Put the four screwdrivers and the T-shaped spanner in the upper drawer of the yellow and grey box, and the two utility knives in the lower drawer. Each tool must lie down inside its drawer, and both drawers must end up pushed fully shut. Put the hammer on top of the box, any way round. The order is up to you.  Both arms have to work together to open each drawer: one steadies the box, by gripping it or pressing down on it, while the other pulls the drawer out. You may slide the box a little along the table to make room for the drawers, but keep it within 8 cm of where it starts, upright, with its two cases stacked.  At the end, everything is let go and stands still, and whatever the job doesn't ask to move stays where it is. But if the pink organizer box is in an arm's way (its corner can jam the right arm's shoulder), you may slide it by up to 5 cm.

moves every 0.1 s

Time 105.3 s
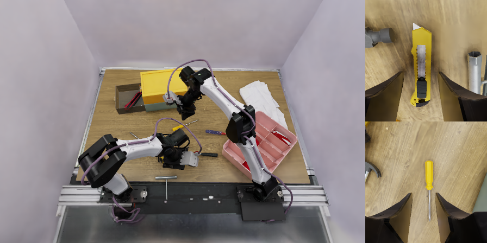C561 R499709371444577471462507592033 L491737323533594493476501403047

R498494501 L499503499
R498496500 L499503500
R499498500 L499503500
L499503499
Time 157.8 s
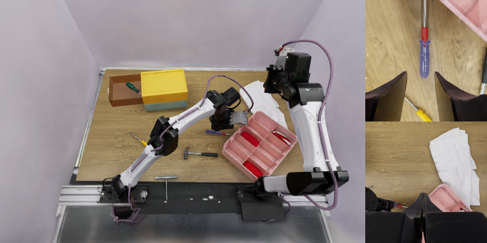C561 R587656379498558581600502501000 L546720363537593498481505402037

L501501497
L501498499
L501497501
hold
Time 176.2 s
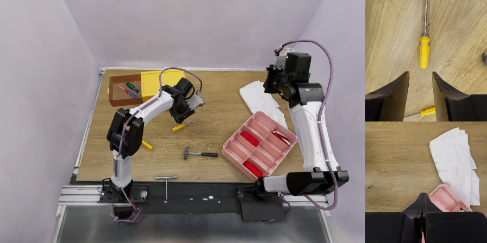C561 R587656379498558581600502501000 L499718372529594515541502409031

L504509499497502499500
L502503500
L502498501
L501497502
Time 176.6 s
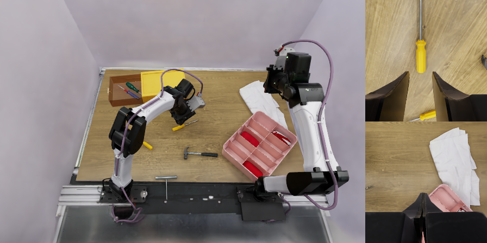C561 R587656379498558581600502501000 L500720371530595512539499408031

L500497502
L499497502
L499497502
L500498502
L500498502
L500498501
L500498501
L500497501
L498512501501500500512
L497523501501500500512
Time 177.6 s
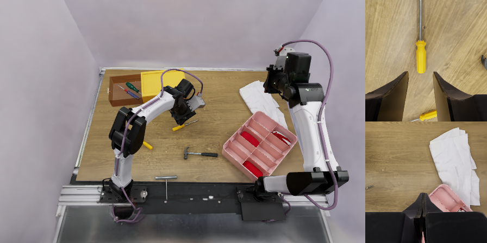C561 R587656379498558581600502501000 L500721372531594513539500408038

L496532501501500500509
L494537497
L494535497
L494531499
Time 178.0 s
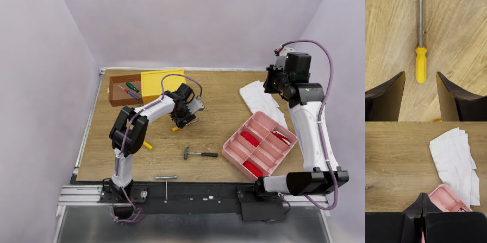C561 R587656379498558581600502501000 L500728372532594514539500408043

L494528499
L494525498
L493523497
L492523496498501502500
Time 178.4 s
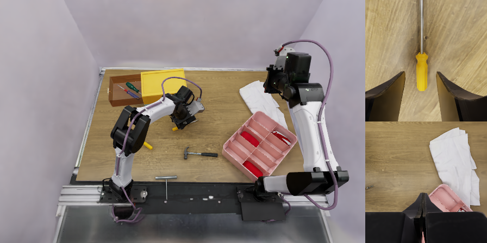C561 R587656379498558581600502501000 L501731372533593515538501408043

L491523496498501503500
L491524496498501503500
L491521495497501503500
L491518494497500503500
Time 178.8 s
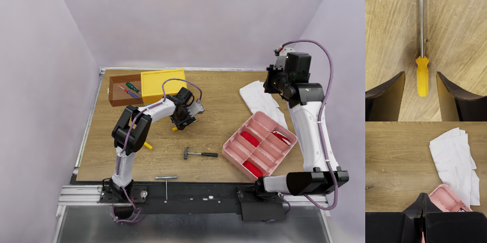C561 R587656379498558581600502501000 L501734373532593514538501407043

L491515494498500502500
L491513494498500502500
L491513494498500502500
L491511495498500502500
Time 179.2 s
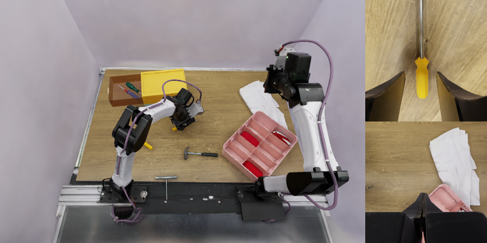C561 R587656379498558581600502501000 L500736372532594514538501407043

L492510495498500502500
L495507497
L498504499
L499503499
L499503499
L499503499
L499503499
L499503499
L499502499
L499502499
L499502499
L499502499
L499502499
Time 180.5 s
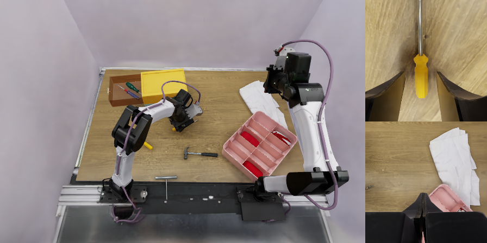C561 R587656379498558581600502501000 L499737372531594513538500407043

L499502499499500501460
L499502499499500501460
L498502500500500501468
L497502501501499502484
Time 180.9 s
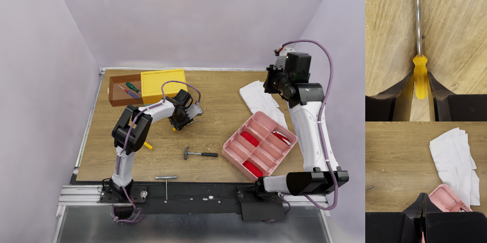C561 R587656379498558581600502501000 L499737371533594512537499407017

L498502501501499502484
L498502501500499501484
L498496501
L498490501
L498472501500494501490
L498453500500488500490
L497431501501478498490
L502409503502470494490
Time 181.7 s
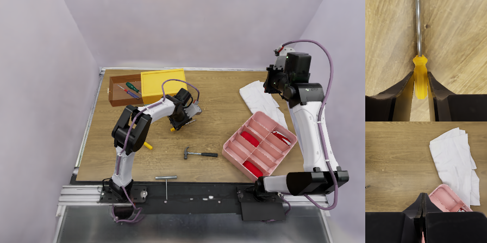C561 R587656379498558581600502501000 L496733370526596512546499411017

L501394504505464490490
L498388503505461489490
L489392500504459489490
L481398497502458490490
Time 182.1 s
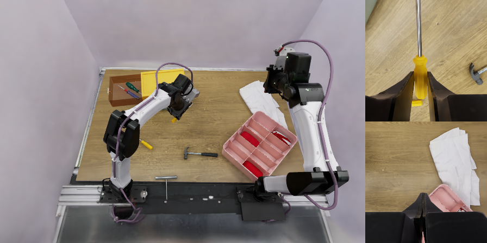C561 R587656379498558581600502501000 L497709372525593525572499431017

L469407501501457491490
L459411505501456491490
L453423510502456491490
L451435513503456491490
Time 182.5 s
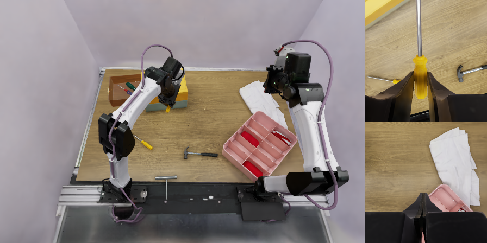C561 R587656379498558581600502501000 L487691377517592534593496464017

L447450518503457491490
L444457524503458491490
L441462531504459491490
L441467536504459492490
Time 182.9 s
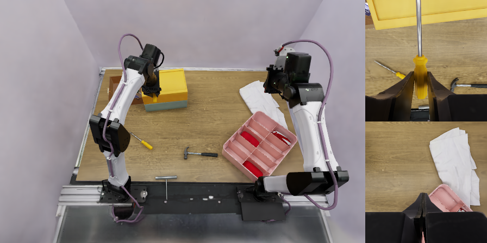C561 R587656379498558581600502501000 L470683387506591541600491504017

L446477534503460492490
L451481530503460493490
L454487527503462493490
L455489527504463493490
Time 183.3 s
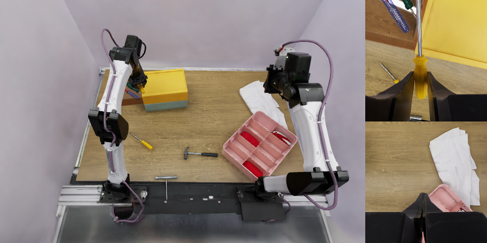C561 R587656379498558581600502501000 L454683399494591541591488540017

L455499529505463493490
L454508530505463493490
L464508524505469494490
L475502522507475495490
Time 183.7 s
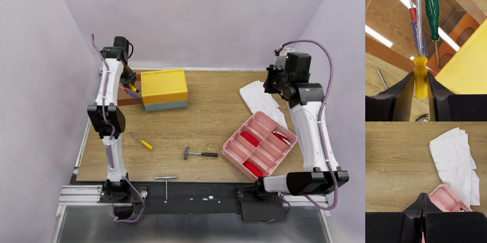C561 R587656379498558581600502501000 L440693406485593533573488568017

L489488517509484497490
L498477512511490498490
L502472509511494498490
L502473506510496499490
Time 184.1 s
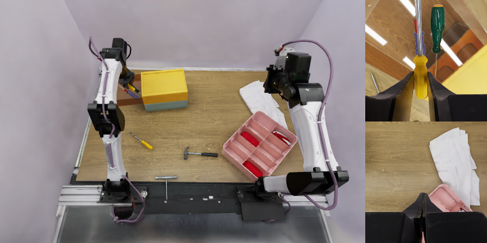C561 R587656379498558581600502501000 L438695409482593533566486574017

L502473504509497499490
L502474503508497499490
L502475502507498499490
L501475501507498499490
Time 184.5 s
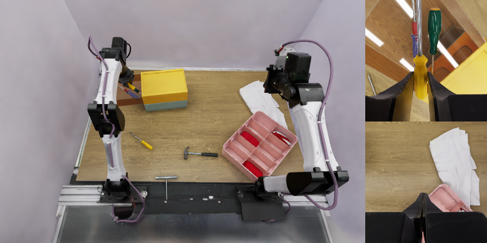C561 R587656379498558581600502501000 L438694410482592536564483575017

L501479500505499499490
L500485497
L501492498
L500500497
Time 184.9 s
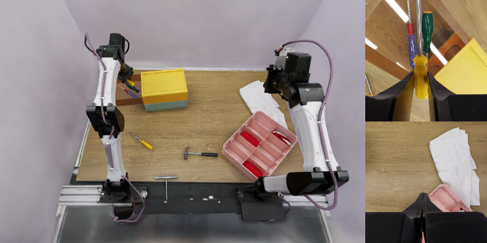C561 R587656379498558581600502501000 L438688411482590540563479575017

L500504497
L501504498
L500504499
L500503500
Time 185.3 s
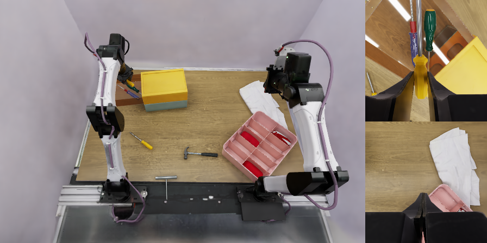C561 R587656379498558581600502501000 L438688410482590539563480575017

L501503501
L501503501
L500503501
L501503501
L501503501
L501518501498501500490
L501533501495501500490
L501533501495500500490
L501531503496500500490
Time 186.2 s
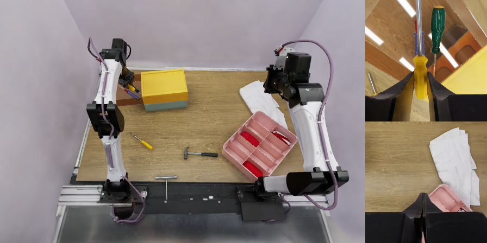C561 R587656379498558581600502501000 L438695409482592534563484576017

L501527505498500500490
L501532504496501500490
L501529502496501500490
L503525504
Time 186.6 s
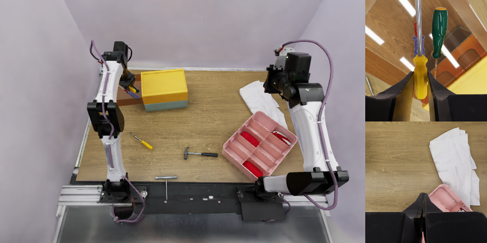C561 R587656379498558581600502501000 L438700410482593533563485576017

L505526504
L506527503496500500490
L507525503496500500490
L508525503496501500490
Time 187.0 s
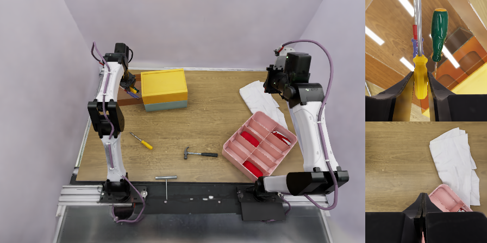C561 R587656379498558581600502501000 L438703410482593533564486576017

L509526503496500500490
L508526503497500500490
L507525502497500500490
L506524501496500500490
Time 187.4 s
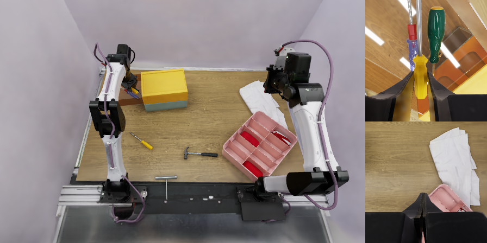C561 R587656379498558581600502501000 L440705411482593533564485575017

L504521500496500500490
L504519500496499500490
L504519500496499500490
L504518500497499500490
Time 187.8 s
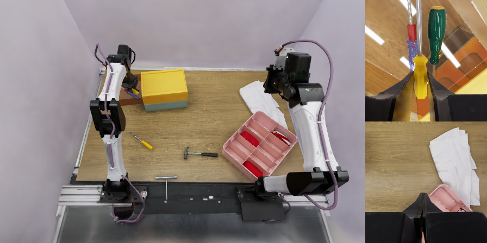C561 R587656379498558581600502501000 L440707411482593532564486576017

L503516500
L502510499
L500505499
L499502499
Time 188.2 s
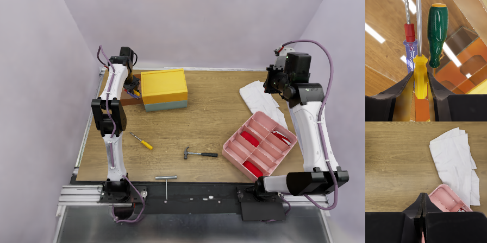C561 R587656379498558581600502501000 L441710412483594530564487576017

L498501499
L499501499
hold
hold
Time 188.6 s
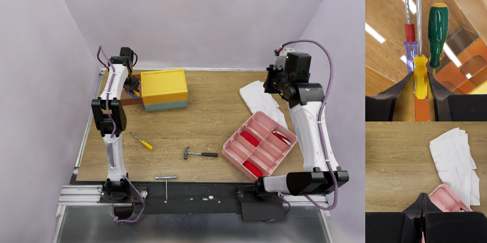C561 R587656379498558581600502501000 L441710411482594530563487576017

hold
L499500499499500501514
L499500499499500501512
L499500499499501500511
hold
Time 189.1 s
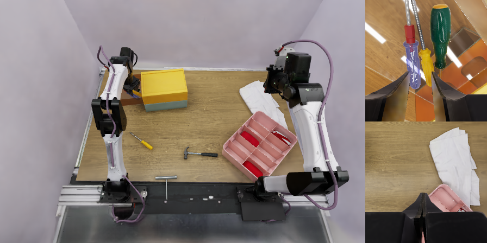C561 R587656379498558581600502501000 L441710411482594530563488576028

hold
hold
hold
L501493500
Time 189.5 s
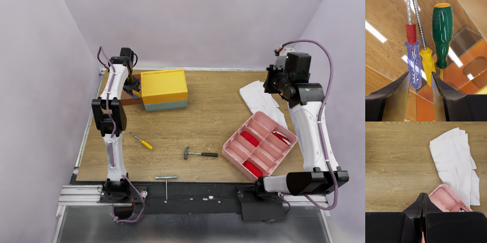C561 R587656379498558581600502501000 L441711411482594529563489577028

L501488500
L500474500503500500500
L499462498505500500500
L498451496507500500500
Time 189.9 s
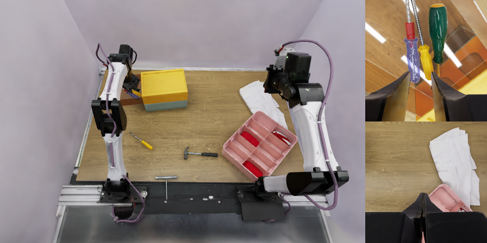C561 R587656379498558581600502501000 L441705411482593531563487576028

L497442495509500500500
L498438480507500499500
L499435466505500499500
L502447446501500499500
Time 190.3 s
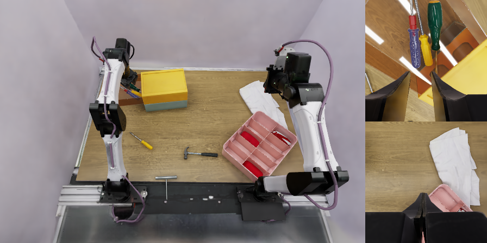C561 R587656379498558581600502501000 L441694408482592533563485576028

L506457434499500498500
L512485429496500497500
L516508435495500497500
L519528444495499496500
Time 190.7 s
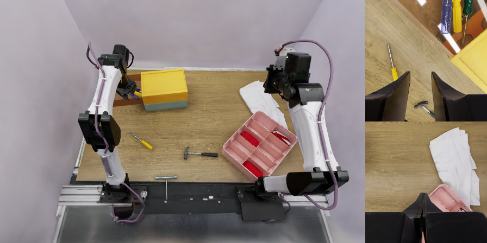C561 R587656379498558581600502501000 L443690385482595525564492576028

L520536452497498496500
L520537456499498495500
L521533458501497494500
L521531459502497494500
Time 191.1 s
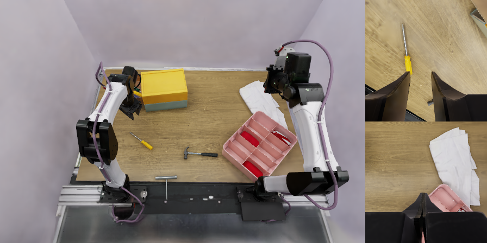C561 R587656379498558581600502501000 L448704368483597515564499577028

L521532458502497494500
L522534457500497494500
L521536456499497494500
L519528466500497494500
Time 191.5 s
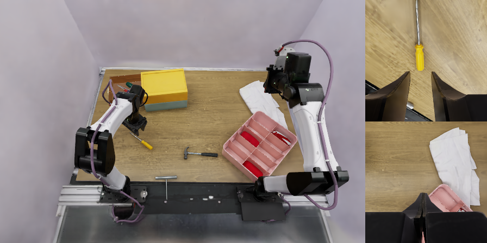C561 R587656379498558581600502501000 L453716353484598510564503577028

L515521475501497494500
L511509489503497495500
L508502496504497495500
L506499498504497496500
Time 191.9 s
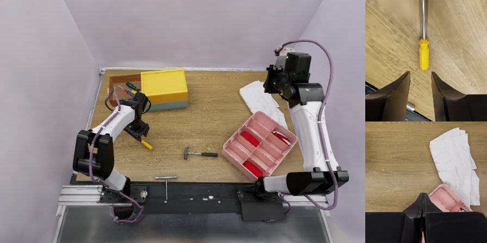C561 R587656379498558581600502501000 L455720350486599509563502578028

L505499497503498496500
L505499496502499497500
L504499495501499497500
L504498496501499497500
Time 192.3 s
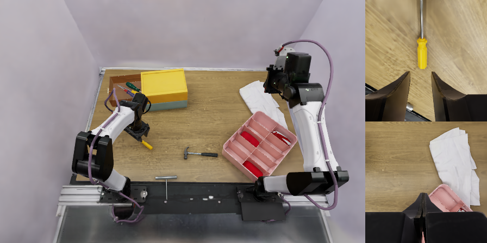C561 R587656379498558581600502501000 L456720349487599511562499578028

L502499497
hold
hold
hold
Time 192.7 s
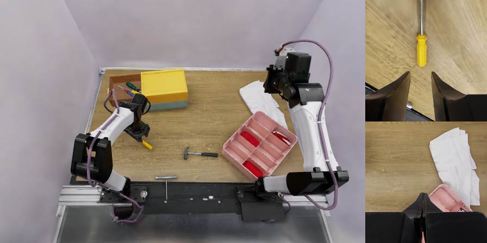C561 R587656379498558581600502501000 L457720349489599512561497579028

hold
hold
L501515500500501501515
L502526499500501501515
